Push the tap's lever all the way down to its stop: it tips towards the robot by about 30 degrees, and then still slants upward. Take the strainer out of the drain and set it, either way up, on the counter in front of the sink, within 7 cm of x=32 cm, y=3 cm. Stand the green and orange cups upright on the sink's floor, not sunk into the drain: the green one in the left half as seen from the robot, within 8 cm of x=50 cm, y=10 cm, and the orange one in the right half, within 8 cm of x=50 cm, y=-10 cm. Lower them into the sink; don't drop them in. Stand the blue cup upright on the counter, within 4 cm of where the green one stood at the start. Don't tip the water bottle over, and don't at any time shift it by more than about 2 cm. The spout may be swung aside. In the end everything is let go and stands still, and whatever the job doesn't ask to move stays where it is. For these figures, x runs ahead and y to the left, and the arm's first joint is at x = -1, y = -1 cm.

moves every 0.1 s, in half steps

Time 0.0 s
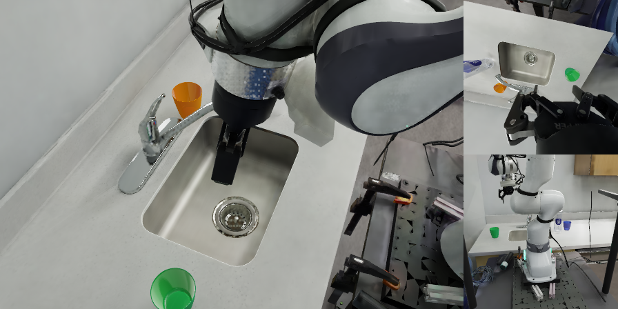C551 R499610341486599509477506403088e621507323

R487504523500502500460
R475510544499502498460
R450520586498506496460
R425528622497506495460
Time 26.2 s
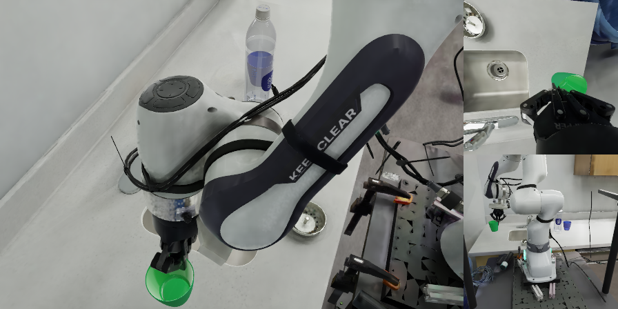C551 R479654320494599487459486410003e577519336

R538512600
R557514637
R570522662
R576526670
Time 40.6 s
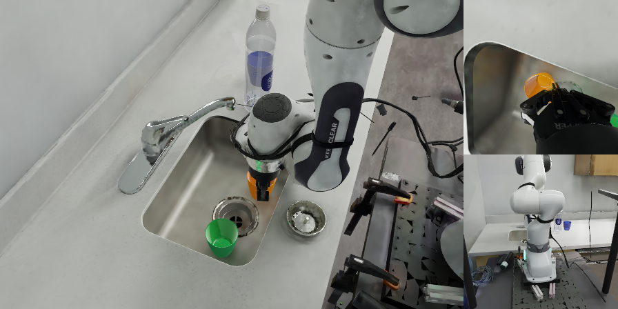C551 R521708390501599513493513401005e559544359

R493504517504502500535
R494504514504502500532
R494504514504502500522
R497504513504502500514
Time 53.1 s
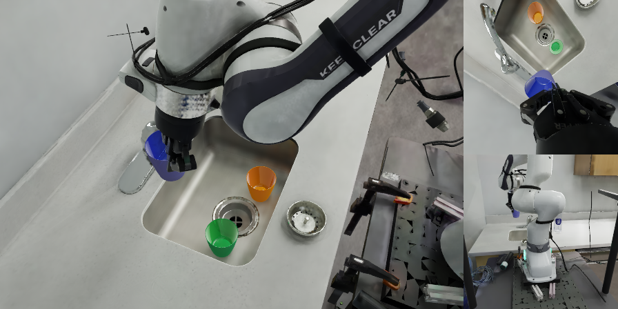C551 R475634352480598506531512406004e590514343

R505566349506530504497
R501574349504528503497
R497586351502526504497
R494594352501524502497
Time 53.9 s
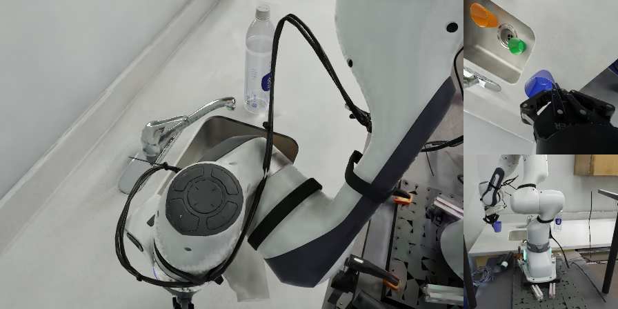C551 R478658308483598512511514402004e573522337

R475572456
R476558476
R478542489
R479530495
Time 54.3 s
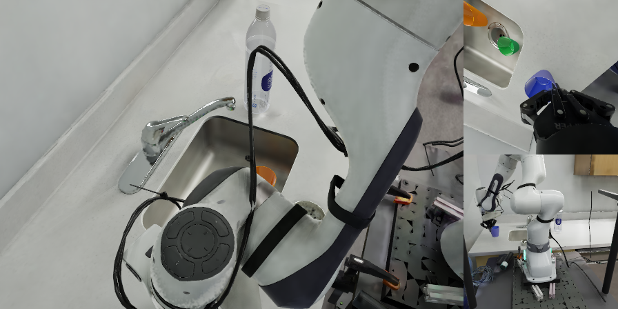C551 R477667303484598512509514401004e566527336

R483518498
R486510498
R487506500503498505535
R488504499503498505535
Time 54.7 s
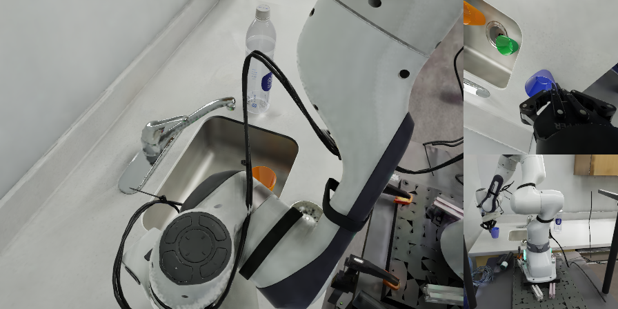C551 R476668303483598512509514401011e565529336

R488504499503498505532
R492504497502500504522
R495504498501500502513
R497504499
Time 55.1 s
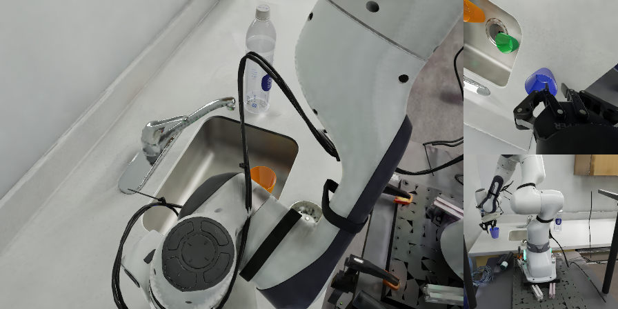C551 R475669303481597513509515402038e564529335

hold
hold
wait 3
R502472499496504497500
R505446497495508494500
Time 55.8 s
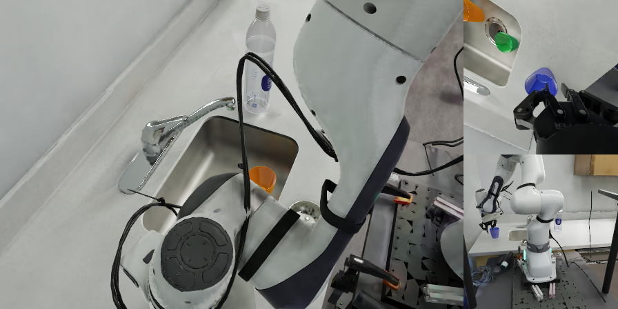C551 R474669303481597512508514401038e565529335

R517398502488522486500
R533356512486532478500
R553330529484538474500
R568324539482540473500
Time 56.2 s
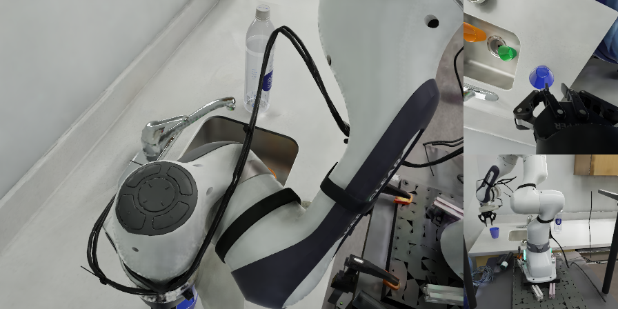C551 R475651303491599505490504401038e572522337

R575356540486530478500
R576390538491520482500
R564440523496508488500
R556476512497502490500
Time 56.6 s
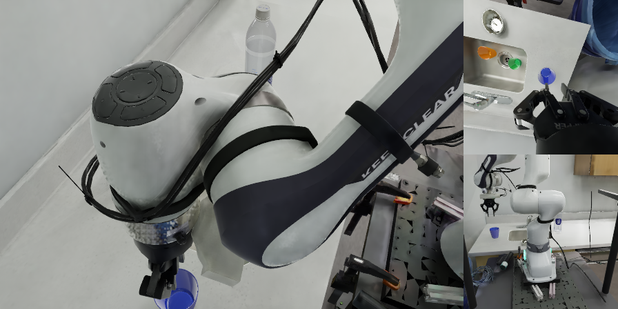C551 R479634308496600500478500402038e584515335

R547496503498498492500
R541502501498496492500
R535500502498496492500
R532498501499496494500
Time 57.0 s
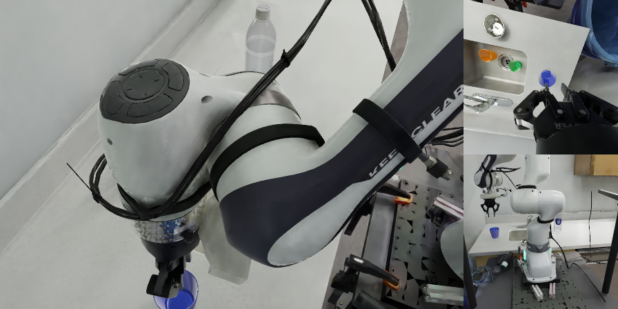C551 R482635308498600500478499402038e586514334

R526496502500496496500
R520494503
R513494503
R505496502
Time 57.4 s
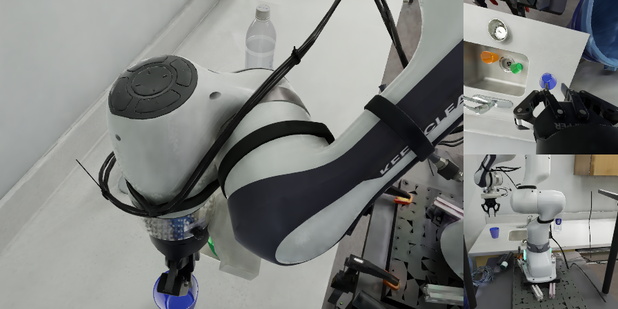C551 R485634308500600500479500402038e588513333

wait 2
R496502497
R495502498
R495502498
R495502498
R495502498
R495502498
R495502498
R495502498
R495502498
R495502498
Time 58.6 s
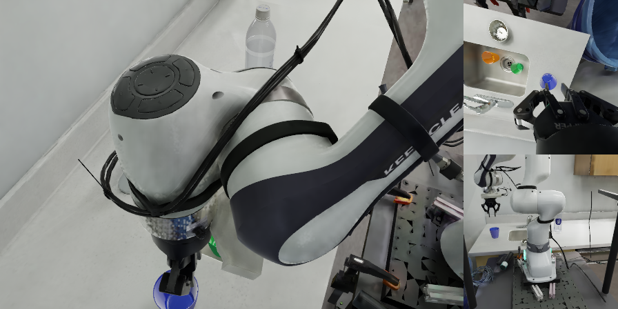C551 R485634308500600500480500402038e588513333

R495500498
R495500498
hold
hold
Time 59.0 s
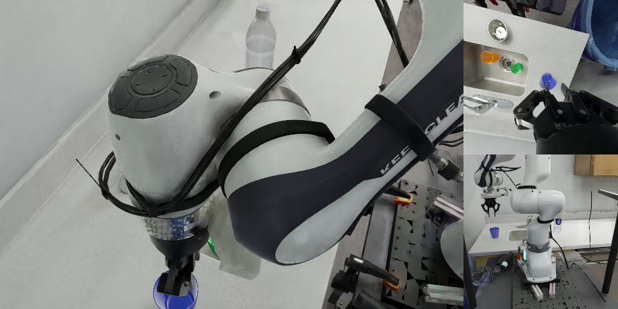C551 R485634308500600499479499402038e588513333

hold
hold
hold
hold
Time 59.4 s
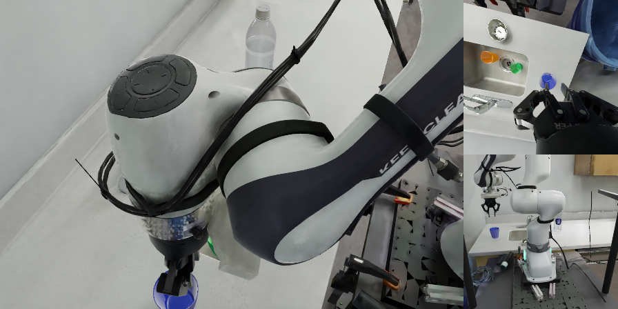C551 R484634308500600499479499402038e588513333

hold
hold
hold
hold
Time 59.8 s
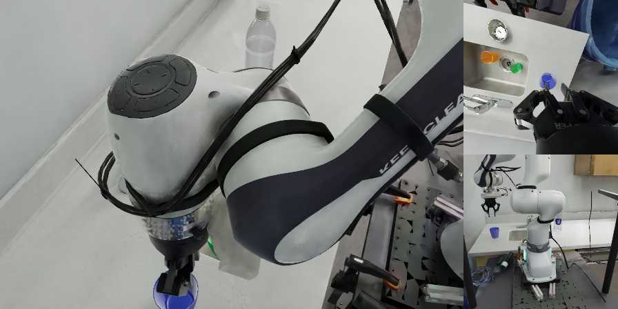C551 R484634308500600499479499402038e588513333

hold
hold
hold
hold
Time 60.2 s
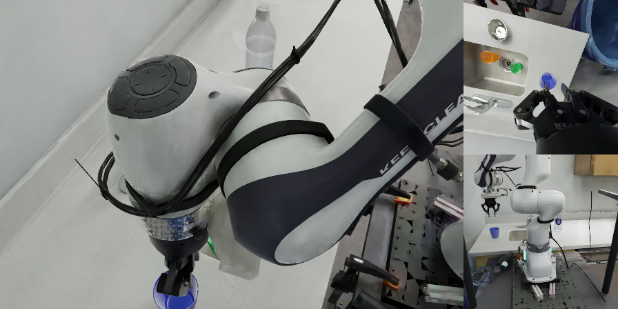C551 R484634308500600499480499402038e588513333

done
